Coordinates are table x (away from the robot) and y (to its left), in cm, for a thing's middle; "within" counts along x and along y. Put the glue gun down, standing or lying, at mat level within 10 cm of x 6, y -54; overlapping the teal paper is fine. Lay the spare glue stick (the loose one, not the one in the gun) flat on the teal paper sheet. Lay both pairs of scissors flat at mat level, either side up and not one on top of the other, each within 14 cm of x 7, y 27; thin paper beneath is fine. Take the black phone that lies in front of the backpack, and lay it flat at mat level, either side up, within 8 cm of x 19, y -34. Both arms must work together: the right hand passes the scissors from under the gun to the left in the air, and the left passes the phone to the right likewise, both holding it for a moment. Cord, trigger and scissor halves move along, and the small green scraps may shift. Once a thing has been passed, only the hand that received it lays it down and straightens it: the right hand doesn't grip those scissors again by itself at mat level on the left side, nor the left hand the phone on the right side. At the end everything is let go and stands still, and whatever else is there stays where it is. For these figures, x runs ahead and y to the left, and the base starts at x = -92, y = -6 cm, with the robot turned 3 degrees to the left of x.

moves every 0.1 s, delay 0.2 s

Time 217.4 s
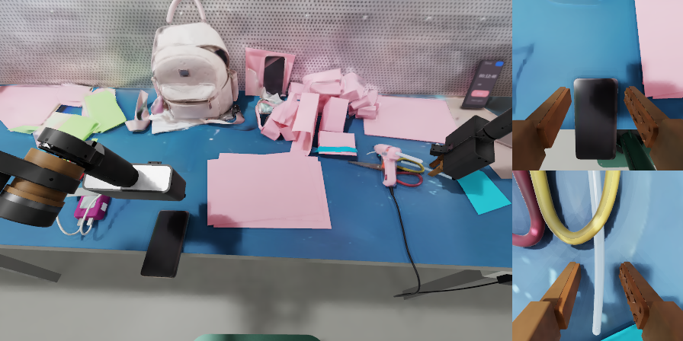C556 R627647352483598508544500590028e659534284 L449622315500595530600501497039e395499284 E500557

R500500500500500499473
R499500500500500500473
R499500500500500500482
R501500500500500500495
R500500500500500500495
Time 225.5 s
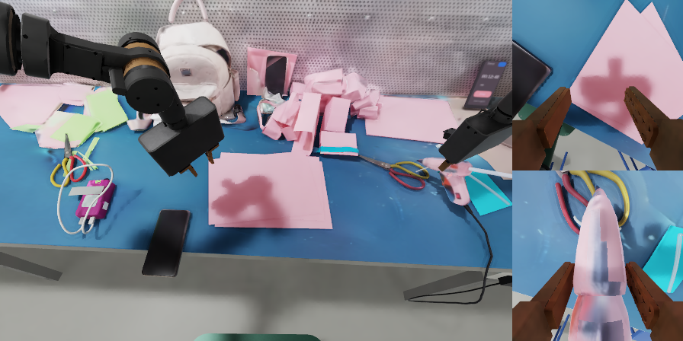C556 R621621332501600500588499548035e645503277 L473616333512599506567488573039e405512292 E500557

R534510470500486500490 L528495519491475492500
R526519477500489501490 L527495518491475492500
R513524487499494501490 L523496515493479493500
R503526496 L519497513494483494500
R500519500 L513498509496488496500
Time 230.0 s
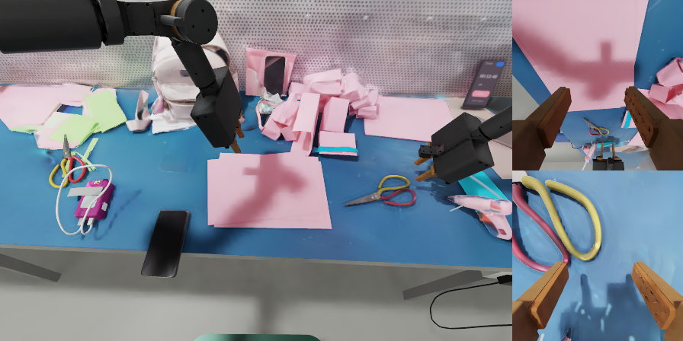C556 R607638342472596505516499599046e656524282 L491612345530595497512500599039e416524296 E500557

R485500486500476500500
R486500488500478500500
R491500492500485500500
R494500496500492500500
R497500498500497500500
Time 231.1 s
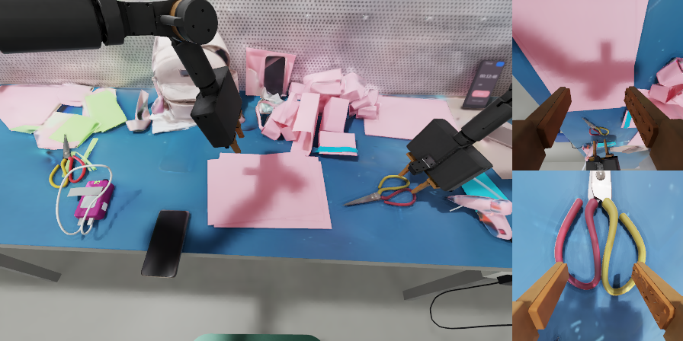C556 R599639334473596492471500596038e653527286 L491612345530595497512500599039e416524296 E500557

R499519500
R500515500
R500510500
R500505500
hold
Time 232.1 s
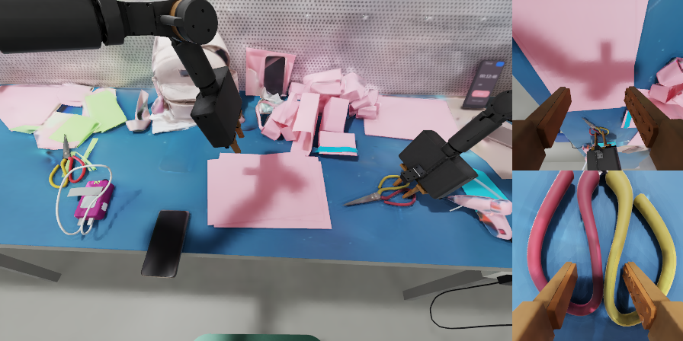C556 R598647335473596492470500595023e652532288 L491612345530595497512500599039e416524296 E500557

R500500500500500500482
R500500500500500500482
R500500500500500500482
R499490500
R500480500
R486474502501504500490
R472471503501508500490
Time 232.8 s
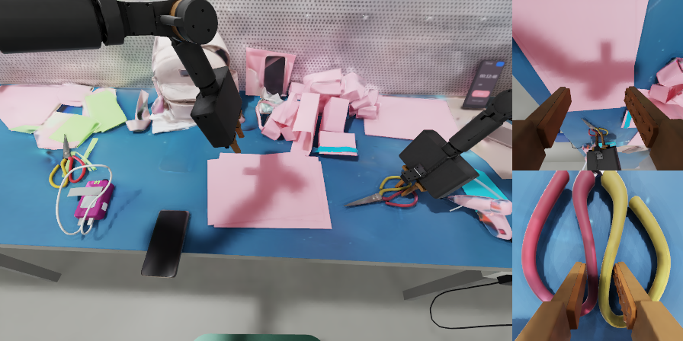C556 R599645334473596491470501595019e651531288 L491612345530595497512500599039e416524296 E500557

R458474502500510500490
R448478503500513500490
R443482504500511500490
R441486505501509500490
R441491505501507500490e451485514
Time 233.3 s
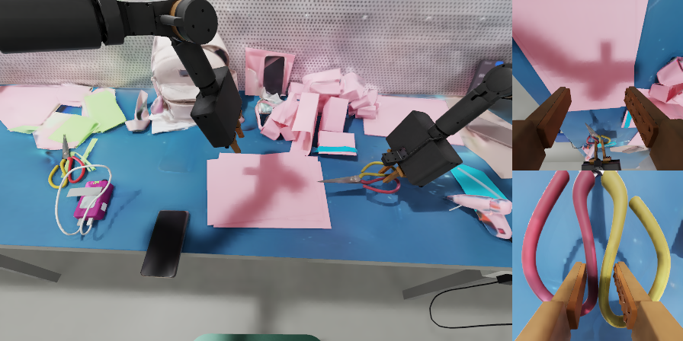C556 R578631336471596497490500599019e642521289 L491612345530595497512500599039e416524296 E500557

R441495505500505500490e448489513
R441497506500504499490
R439498506500504500490
R439498506500504500490
R441497507501504500490
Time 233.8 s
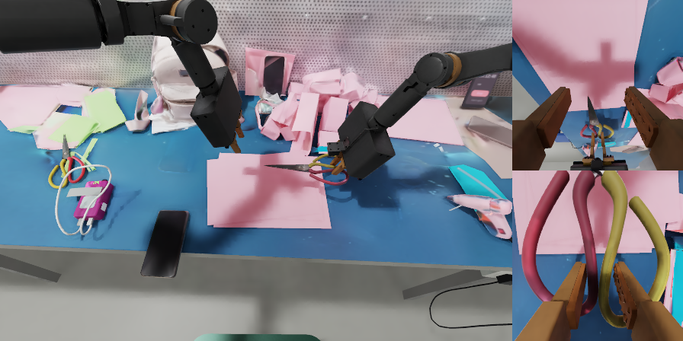C556 R543627339471596502504499600019e614516296 L491612345530595497512500599039e416524296 E500557

R446498505501503500490
R452499504500503500490
R468499504
R481499502e479500497
R492500501e488498497
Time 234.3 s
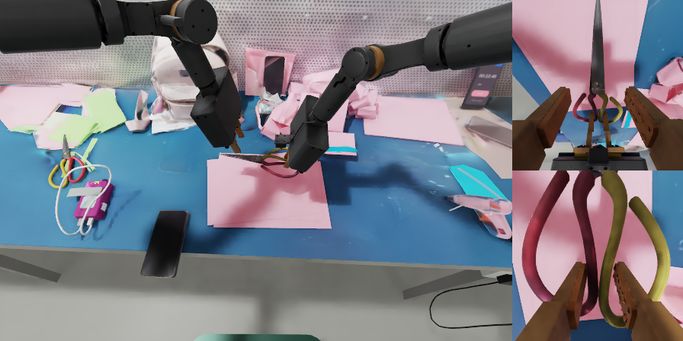C556 R518626342471596504510499599019e593518298 L490612345530595497511500599039e416524296 E500557

hold
hold
hold
L502508499501500502500
L504515498501500503500
L506521495500500504500
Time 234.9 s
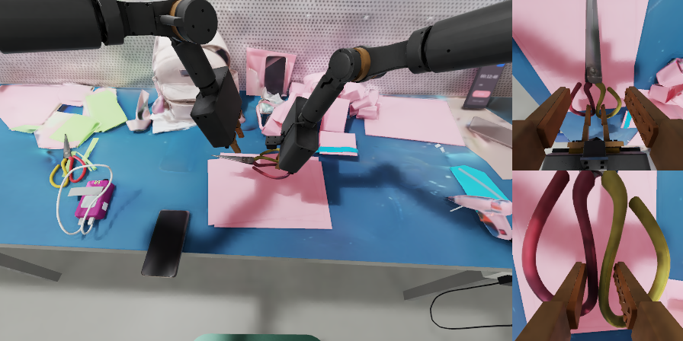C556 R514627342471596503510500599019e588518298 L491613345530595497511499599039e416525296 E500557

L507527495500500504500
L506523496
L504517498
L503513499
L503511500
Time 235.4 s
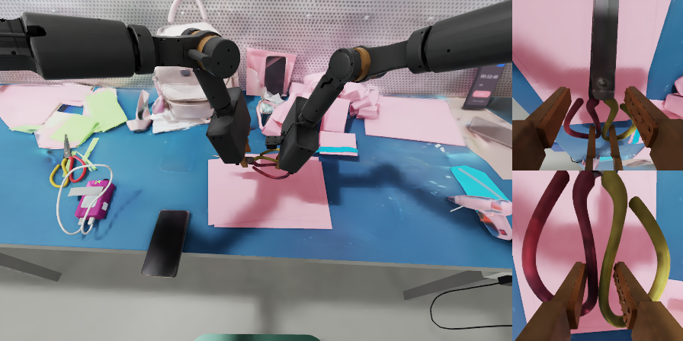C556 R514627342471596503510500599019e588518298 L495624343525597497512500599039e422530297 E500557

L502506500
hold
hold
hold
L500500500500500500460
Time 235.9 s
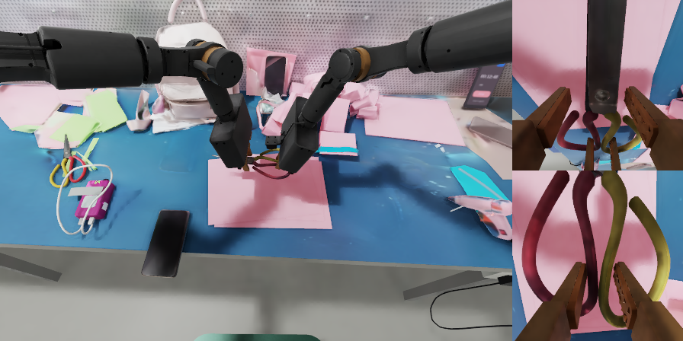C556 R514627342471596503510500599019e588518298 L495627343525597497512500599039e423532297 E500557

L500500500500500500460
L500500500500500500470
L500500500500500500477
L500500500500500500477
L500500500500500500477
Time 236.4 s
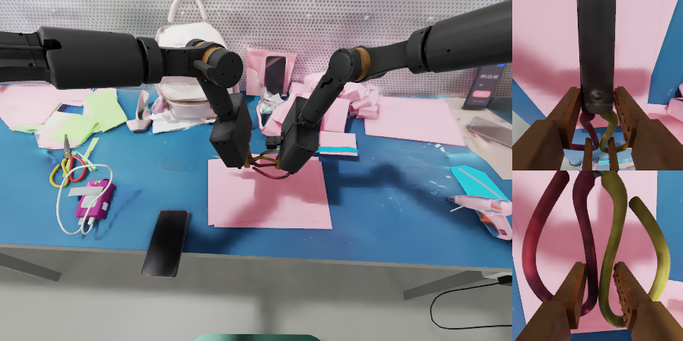C556 R514627342471596503509499600019e588518298 L495627343525597498512499599023e423532297 E500557

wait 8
R500500500500501500516
R500499500500501500516
R500498500500500500511
R500498500
R502492500
R505485499
R508477500 L489501503
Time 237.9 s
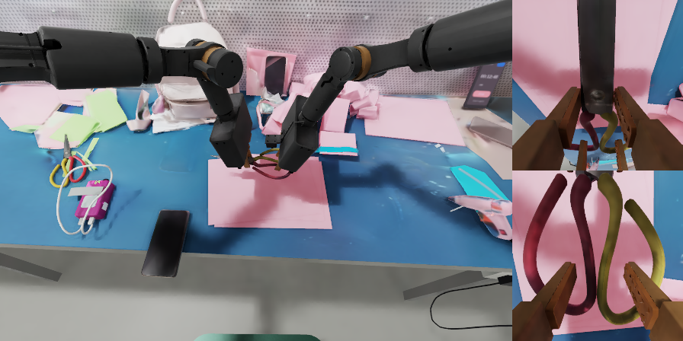C556 R514625342471596504511499599034e589517297 L495627343525597498512499599023e423532297 E500557

R509472499 L479502505500499500490
R507478500 L463504509500497499490
R504486500 L451506512500497499490
R501494500 L445506514500497499490
L445507514500497499490
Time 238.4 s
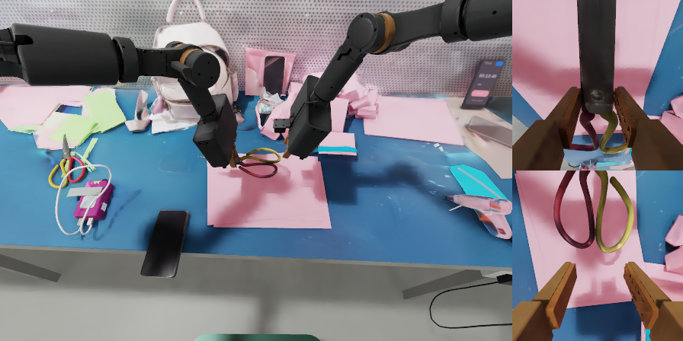C556 R519613343471595505512498599034e592510295 L481629346526597498509500600023e411531298 E500557

L444507515500497499490
L443507515500497498490
L443509514500496498490
L445511513500497499490
L455519510
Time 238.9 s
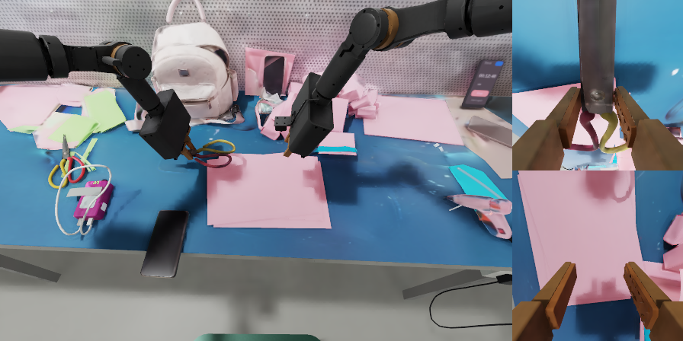C556 R518613343471595505511498599034e593509294 L453632353528596500504499600023e391533298 E500557

L464527507499498499490
L478524502
L489519500
L496514500
L499510500
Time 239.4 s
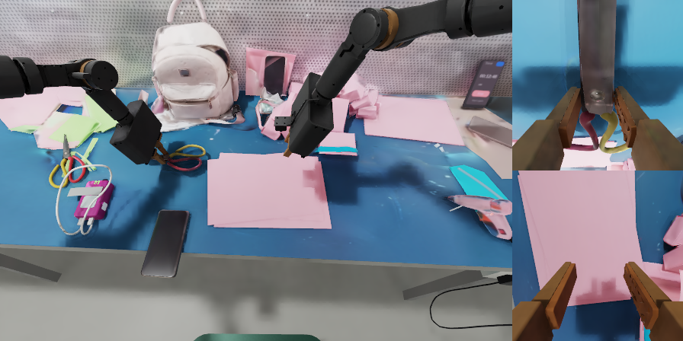C556 R518613343471595505511498599034e593509294 L433644357528596500501500600023e379542297 E500557

L500505500
hold
hold
hold
L500500500500501500514
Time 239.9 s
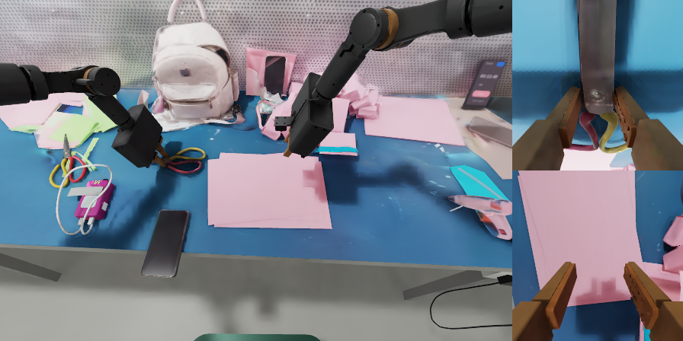C556 R518613343471595505512498599034e593509294 L433647357529596500501500600023e379544298 E500557

L500500500500500500513
R500500498500505502500 L500499500500500500510
R499500496500511503500 L500498500
R500501492499518506500 L500488500
R499501490498523508500 L500478500
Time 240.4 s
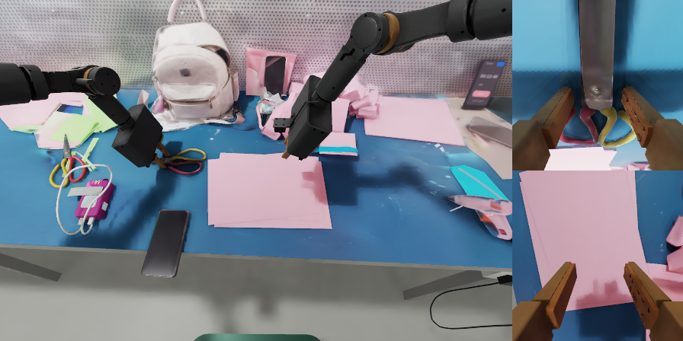C556 R518613341469595506517500599034e594508294 L433647358529596500501500600035e378544297 E500557

R501501488498523508500 L509471493503503494500
R500501489499523509500 L517469486505505488500
R500501489498523510500 L527476474508508479500
R500500488498523511500 L536483464512510472500
R501500488499523511500 L537486456514508471500
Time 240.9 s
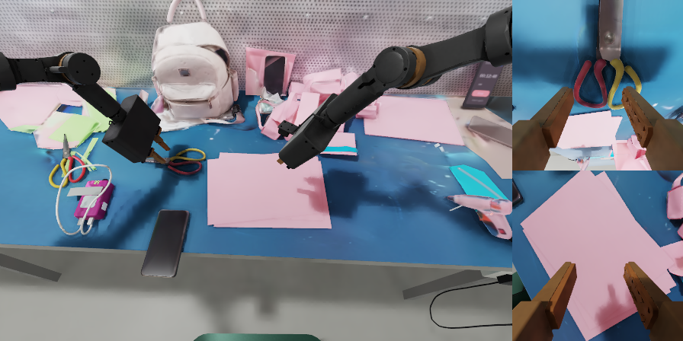C556 R517613336458589520557508582034e598501290 L440634353542591503508493599035e369540293 E500557

R502501487499522511500 L538486452516507471500
R502501486498522513500 L536486448518504473500
R501501487497522514500 L533488446518500475500
R502501487497521514500 L523492443519496478500
R502500486498519514500 L513497440519492480500
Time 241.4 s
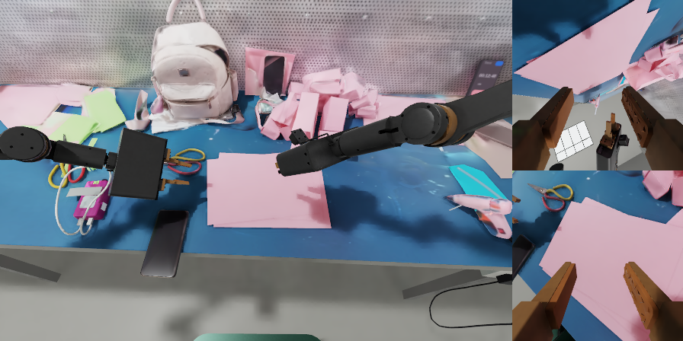C556 R517612331451578539583528549034e602499288 L461625329583552520507455589036e343558276 E500557

R502501486497519515500e522529516 L499503438519487486500
R502500487496520516500e522536519 L488508435518482490500
R503501484495519518500 L481515437517480498500
R503500485496518519500 L477524439515477504500
R504501485495517519500 L477527444513475509500
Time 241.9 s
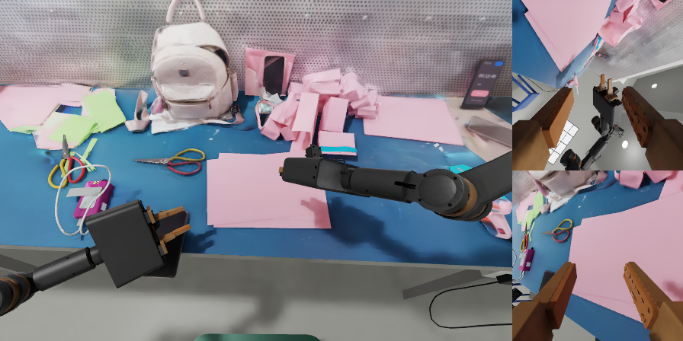C556 R518612325448565556582555513034e611512295 L463622299583511555472424558036e334583256 E500557

R504500485495515520500 L478530447511473514500
R505500486495514520500 L481528459510473516500
R506501487495513520500 L483527469509473518500
R506501487495512521500 L489528479509474519500
R507501486495512522500 L494527487509476519500
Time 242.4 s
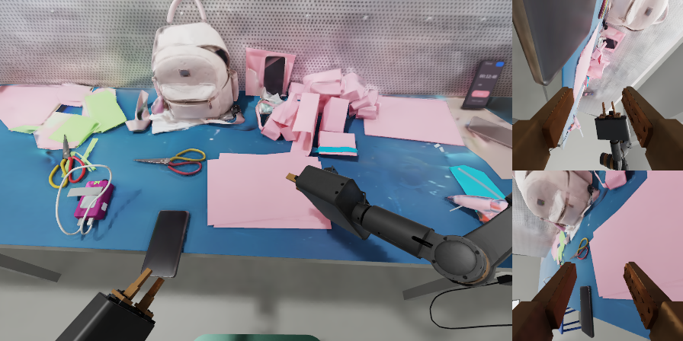C556 R521611317444546569551585484034e619539302 L447637273536506593477404515036e350617233 E500557

R506502489496509518500e508548498 L498522493507481515500
R504503491497506513500e507537497 L501516497505486510500
R503502496498503506500 L501508499502493505500
L501502499
hold
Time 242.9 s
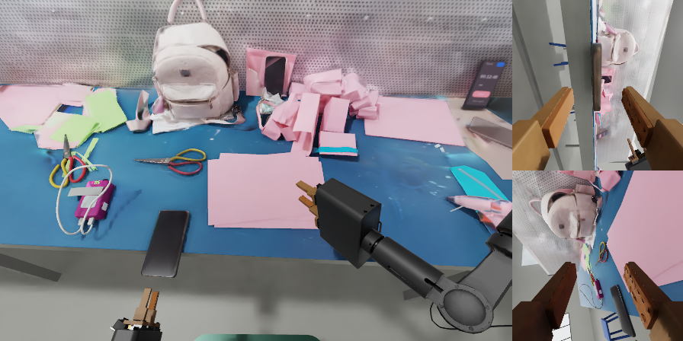C556 R523611312443534575522594474034e622559302 L445647270505500600499400500036e370633223 E500557

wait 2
L502499508
L503499515
L502499520
L502499522
L501498521
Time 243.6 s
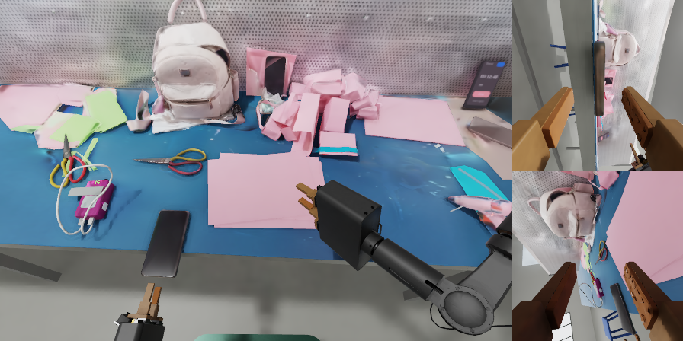C556 R523611312443535574522594473034e622560302 L446647274504500600500400500036e371633224 E500557

L501499519
L500500516
L500499512
L500499506
hold
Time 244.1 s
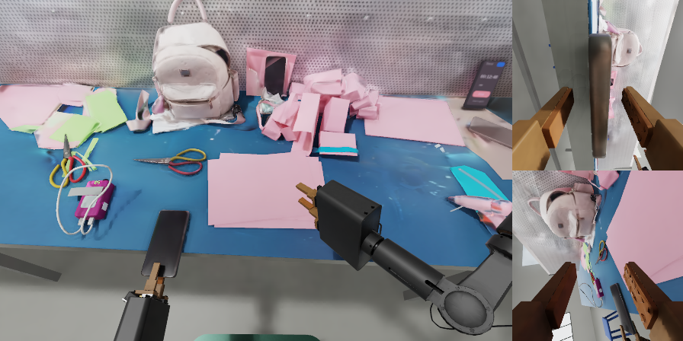C556 R523611312443535574522594473034e623560302 L446647284504500600500400500036e371632230 E500557

hold
hold
L500500500500500501464
L500500500500500500464
L500500500500500500474
